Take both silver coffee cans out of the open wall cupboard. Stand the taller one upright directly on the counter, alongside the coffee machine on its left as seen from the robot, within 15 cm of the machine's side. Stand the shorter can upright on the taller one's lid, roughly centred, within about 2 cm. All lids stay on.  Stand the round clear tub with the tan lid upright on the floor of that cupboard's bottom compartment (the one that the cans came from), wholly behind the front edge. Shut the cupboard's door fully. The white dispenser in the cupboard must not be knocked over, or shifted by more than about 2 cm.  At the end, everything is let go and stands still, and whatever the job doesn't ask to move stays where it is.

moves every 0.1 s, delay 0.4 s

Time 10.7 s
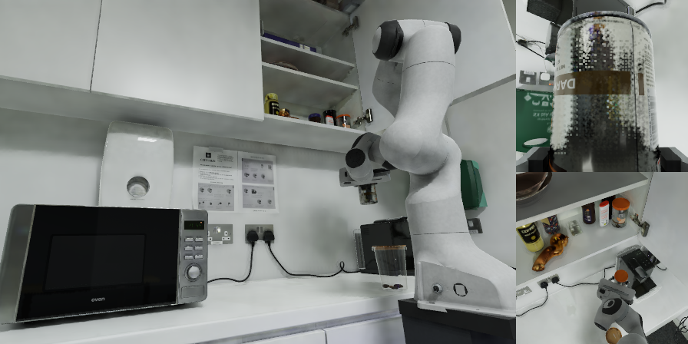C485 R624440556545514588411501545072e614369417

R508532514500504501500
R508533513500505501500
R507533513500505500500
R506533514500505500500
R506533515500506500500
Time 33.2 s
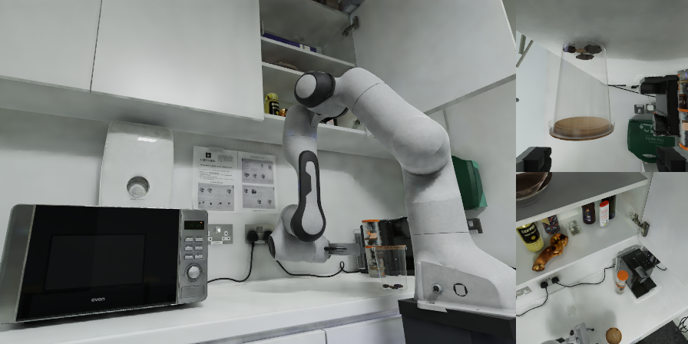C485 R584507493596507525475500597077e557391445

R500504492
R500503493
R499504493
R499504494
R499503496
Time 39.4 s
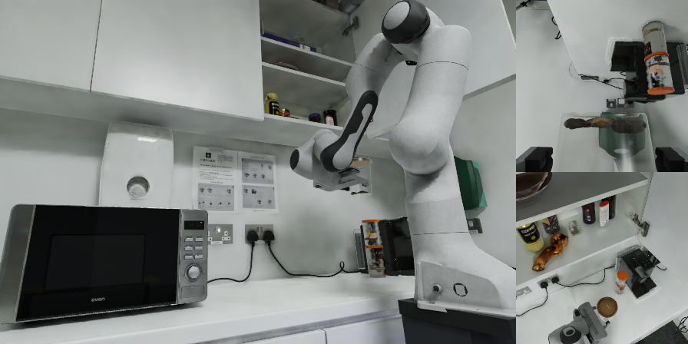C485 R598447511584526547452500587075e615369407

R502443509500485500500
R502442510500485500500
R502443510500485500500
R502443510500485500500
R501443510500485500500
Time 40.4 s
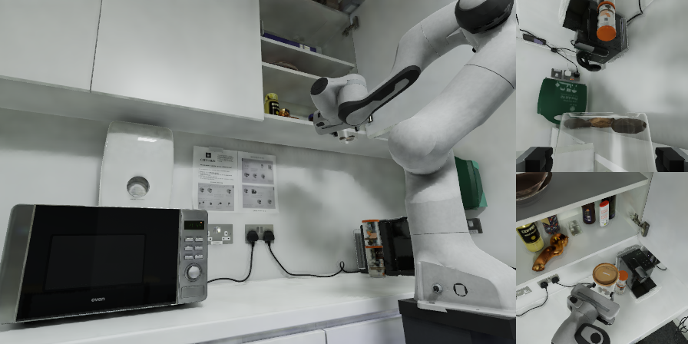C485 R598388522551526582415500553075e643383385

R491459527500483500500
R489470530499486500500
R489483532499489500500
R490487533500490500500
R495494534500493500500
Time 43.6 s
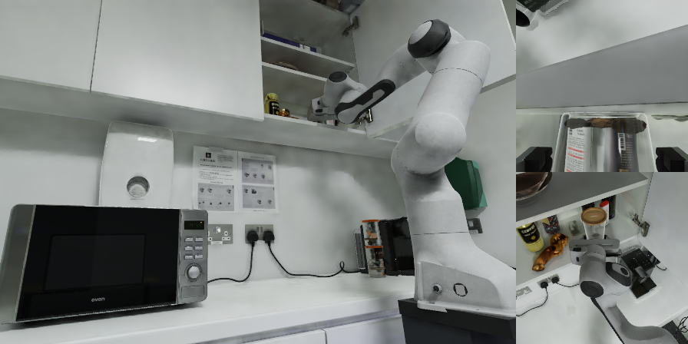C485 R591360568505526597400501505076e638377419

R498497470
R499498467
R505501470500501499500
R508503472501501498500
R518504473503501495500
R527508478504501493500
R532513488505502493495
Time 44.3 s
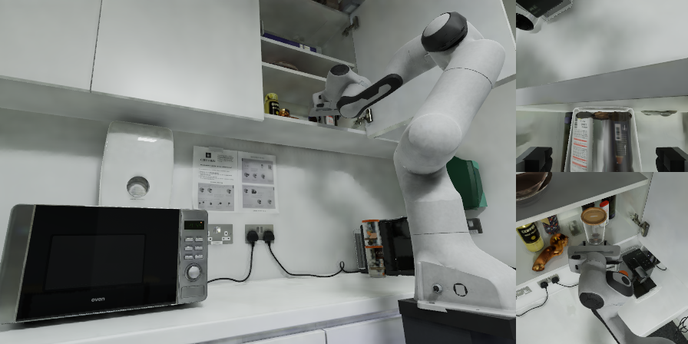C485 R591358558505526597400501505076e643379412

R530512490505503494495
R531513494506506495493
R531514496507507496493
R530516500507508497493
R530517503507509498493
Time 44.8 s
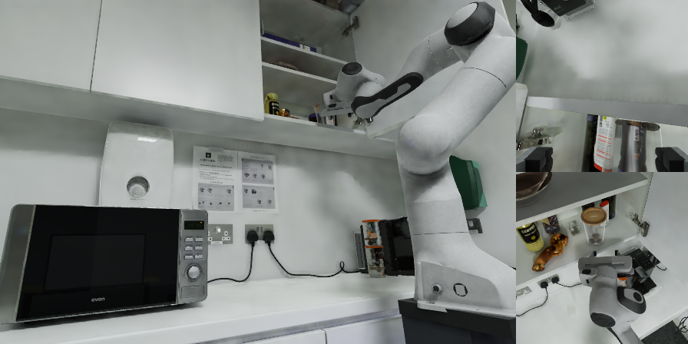C485 R603362547511519598401510509070e649384400

R530517507508511498493
R528517508508512498493
R527519511508512499493
R527517512508512499493
R527519514509513499495
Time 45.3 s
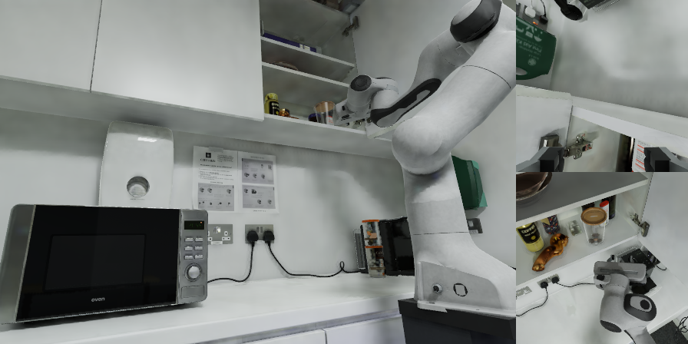C485 R619369546526506596404514525051e649385394

R525519515509513499493
R522519517509513499493
R523518517508513499493
R523517517508513498494
R523516517509512498493
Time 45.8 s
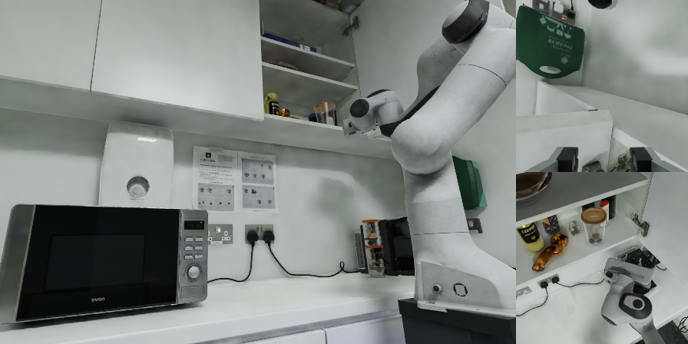C485 R634378551548492587413511548034e647382397

R525517516510513497495
R527517514510513495496
R528516510510514493494
R528515506510513492500
R530513500510513490500
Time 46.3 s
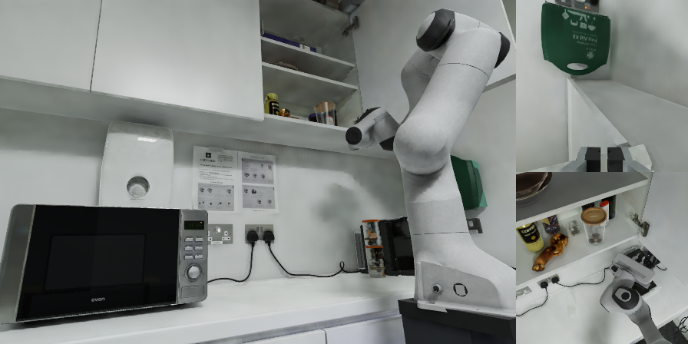C485 R647386559566477571427503569010e637376408

R528513497508512489495
R517505497506507492495
R515500492506507491500
R522502486506509489500
R531503477506510485500
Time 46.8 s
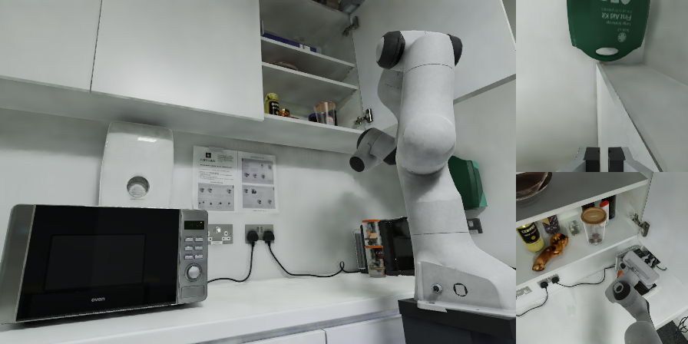C485 R662394561576456549446499584003e617372425

R522502477505508484506
R519496473505507486500
R519496472504506486500
R516495471503505486500
R514494470502505486500
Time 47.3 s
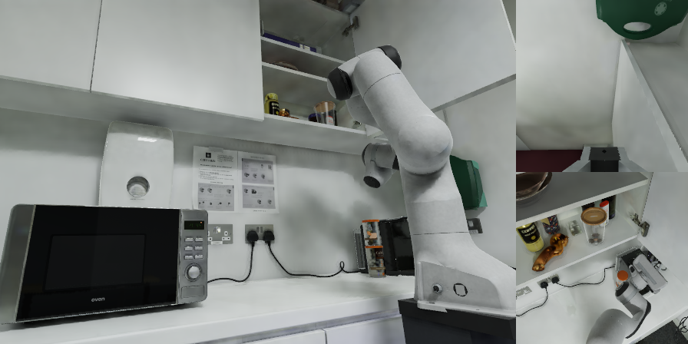C485 R672396553569435532459501591000e587376441

R514493470502504487500
R513491470502504487500
R510482471502504488500
R508475470502504488500
R503463476502503492500
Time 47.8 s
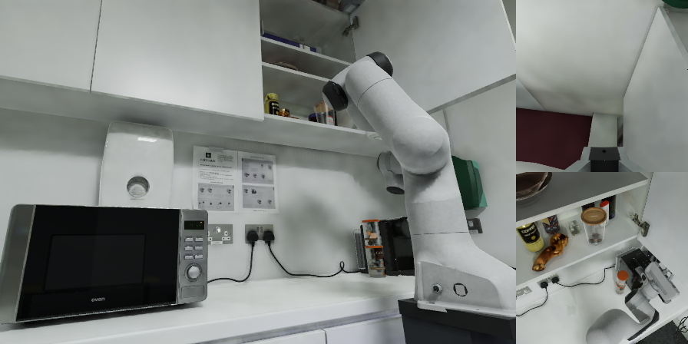C485 R681393538554418521469504595000e584379447

R498457482501502494500
R494460491
R495470496
R497485499
R498494500
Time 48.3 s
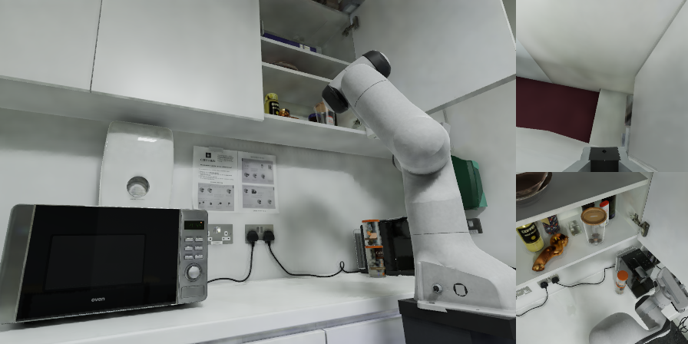C485 R685381524538409514476505597000e583379446

hold
hold
R500498500
R500498500
hold
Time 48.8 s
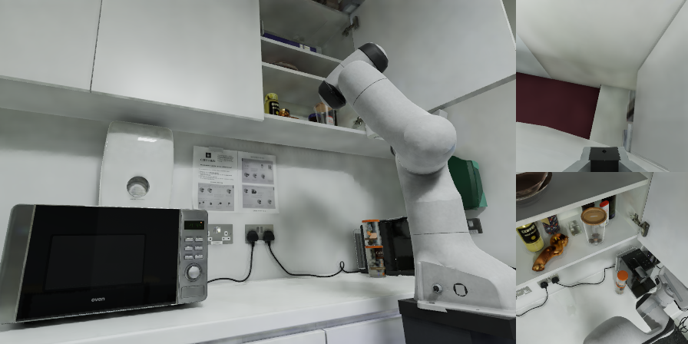C485 R684371522537408514476505597000e579378441

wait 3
R497500498
R494500496
R491500495
R491500495
R492500495
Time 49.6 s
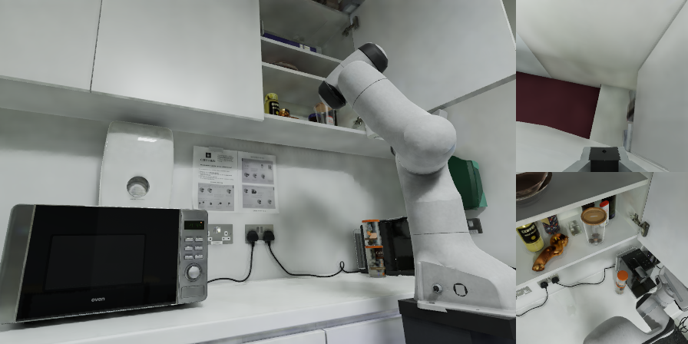C485 R684371522537408514477505597000e578378441

R493500494
R490500492500501500500
R487500492
R483501490501502499500
R481501489
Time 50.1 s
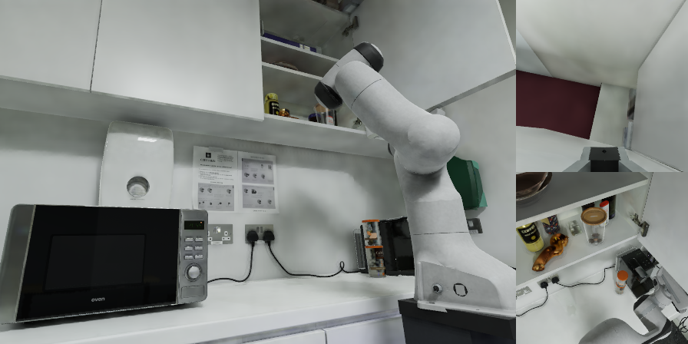C485 R680371520537408514477505597000e574379440

R478501488501502498500
R475500488500502498500
R473500488501503498500
R472500489501503499500
R472500491501503499500
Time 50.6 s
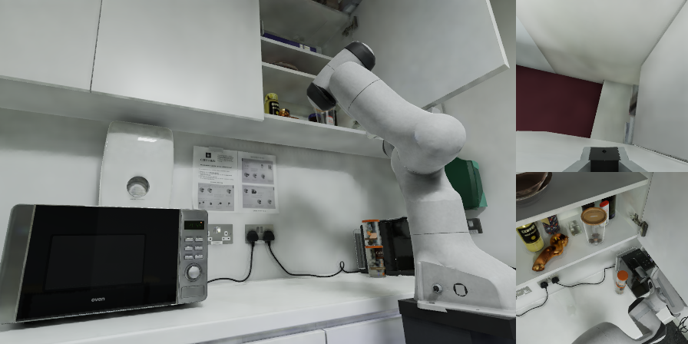C485 R673371516536408512479505598000e567381436

R472501492
R472501493500502498500
R472500493500503498500
R472500495501503498500
R472500497501503499500
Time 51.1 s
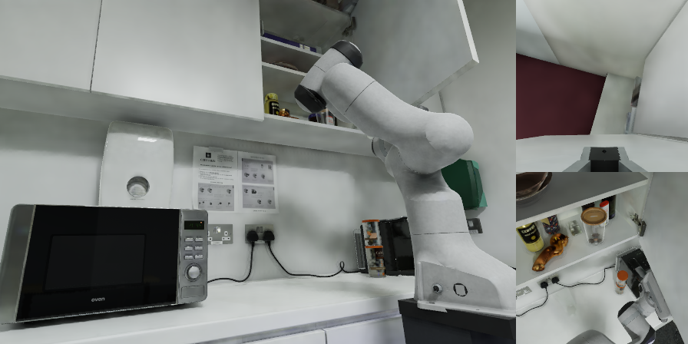C485 R660371512534406510484504599000e556385430

R471501499501503499500
R470501499501503498500
R470501501500502498500
R471501502500502498500
R472501503500503498500
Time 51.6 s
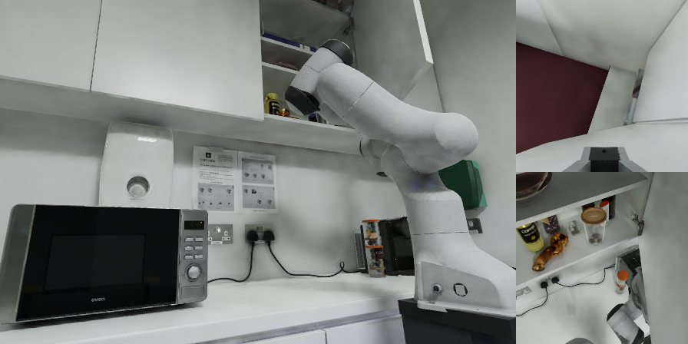C485 R645370510532405507489504599000e548390423

R472500505501503498500
R473500507501503498500
R472500508501503499500
R472500509501503498500
R472500509501502498500
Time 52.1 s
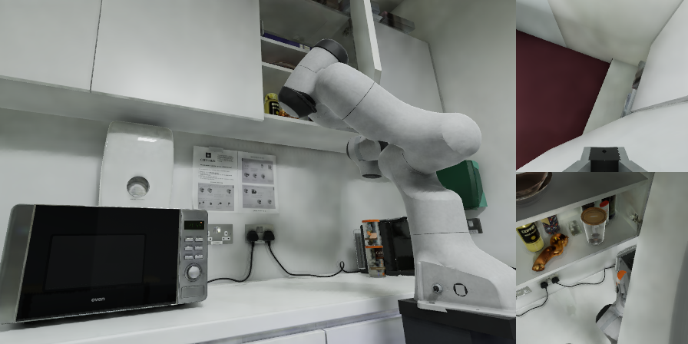C485 R631371511528404506494504600000e543394417

R474500511500502498500
R475500513500503499500
R476500514500503499500
R476499515501503498500
R476499517501503497500
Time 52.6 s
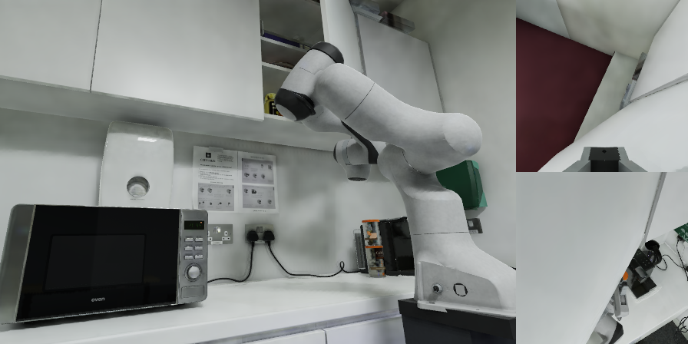C485 R617371516525403503498503600000e540397416

R477500517501503498500
R479500519501502498500
R479500518500502498500
R482499518500503498500
R484499517
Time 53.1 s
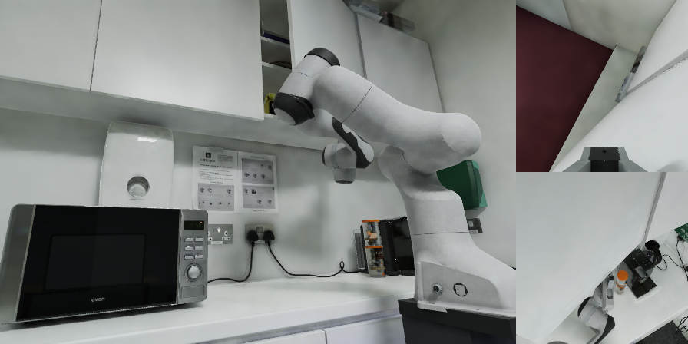C485 R605371523523403502504503600000e538399418

R491499511
R493500509501501499500
R493500508501502499500
R492500509
R494499508
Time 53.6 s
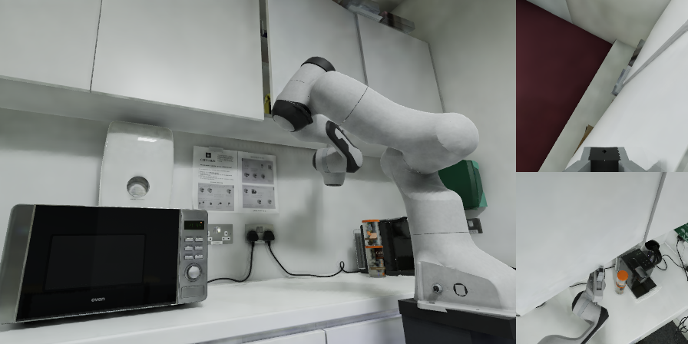C485 R596371532520402502507503600000e538402424

R496499506500501499500
R496499506
R496499505
R496499505
R496499506500501499500
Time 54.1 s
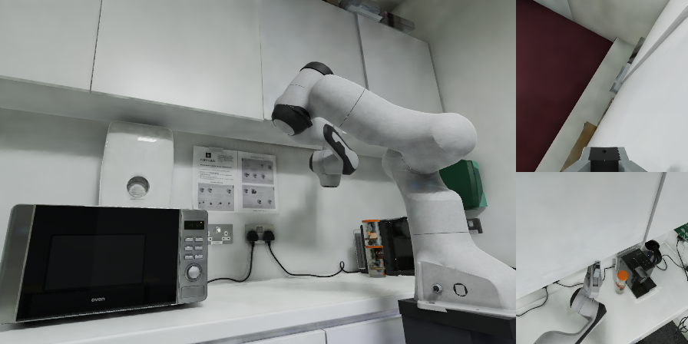C485 R592371537519402501509502600000e538403427

R497499505
R498499503
R499499502
R499499502
R499499502
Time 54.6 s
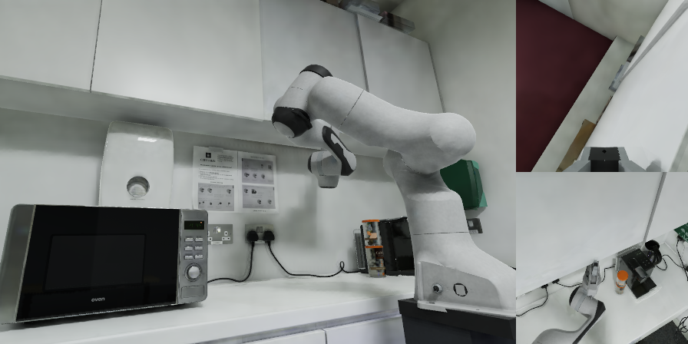C485 R591371539518402500510502599000e538403429

R499499502
R499499502
R499499502
R499499502
R499499502
R499499502
R499499502
R499499502
R499499502
R505502489
R510505478
R512506473
R509507476
R506506483
R507506484
R506505486
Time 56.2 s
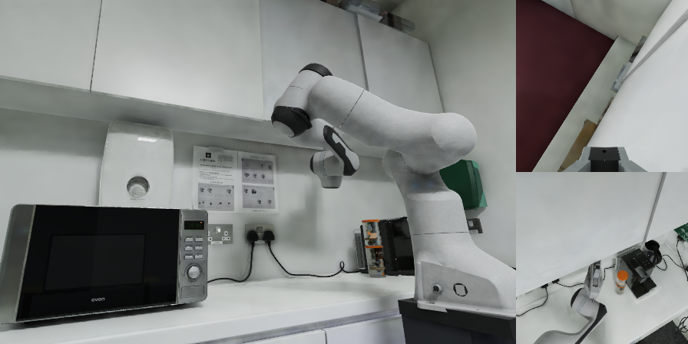C485 R593372535518402500511502599000e537403427

R503502491
R503502493501500500540
R503502493501500500540
R504503491500500500540
R503503491500500500540
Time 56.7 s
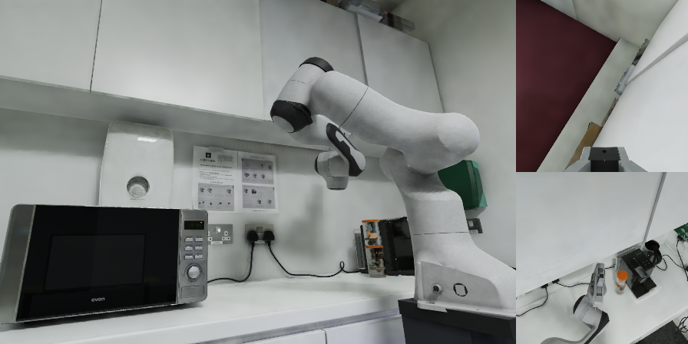C485 R596375527518402501511503599000e536403422

R502502490500500500533
R503502491501500500519
R502501494
R501500497
hold
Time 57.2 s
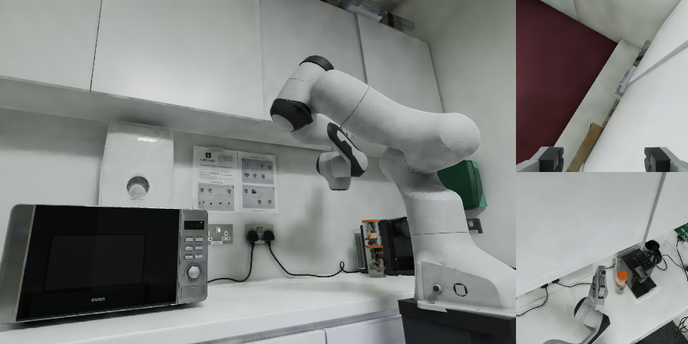C485 R598376525518402501511502599067e536403420

hold
hold
hold
hold
hold
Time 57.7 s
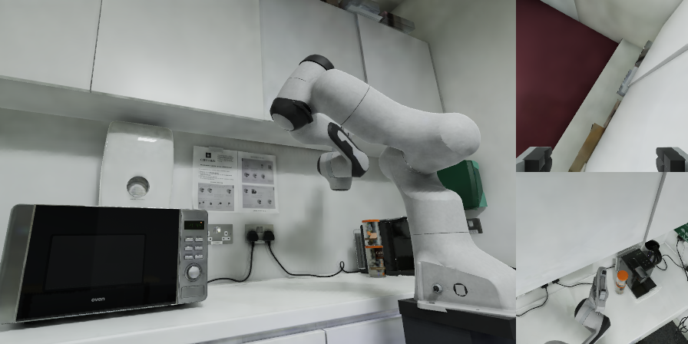C485 R598377523518402500511502599076e536402420

hold
hold
hold
hold
hold
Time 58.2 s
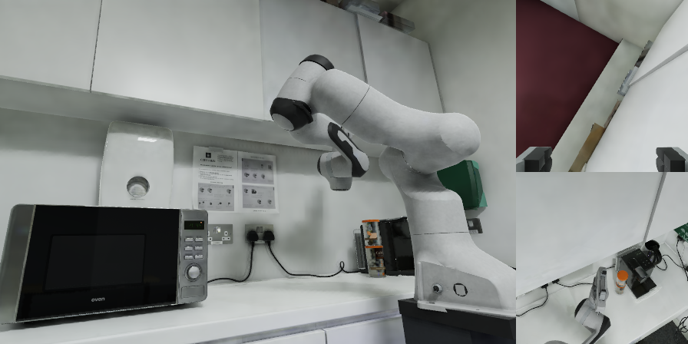C485 R598377523518402500511502599076e536402420

hold
hold
hold
hold
hold
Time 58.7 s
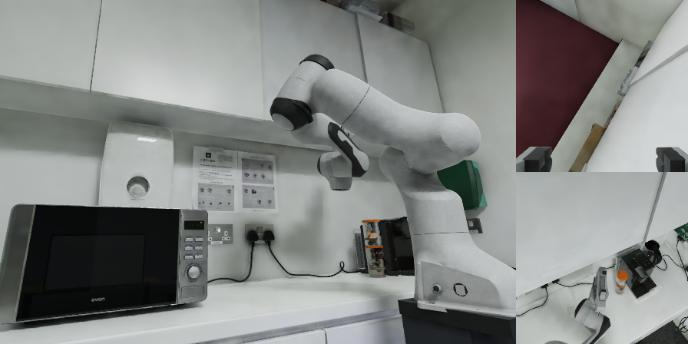C485 R598377523518402500511502599076e536402419

done
